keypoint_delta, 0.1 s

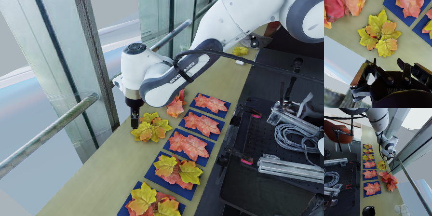R -115 593 562, -10 99 7, 8 8 -99, 77. Camera 682, 0 68 73, 100 0 0

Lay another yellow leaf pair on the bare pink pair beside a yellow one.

R489529502487501497523500493
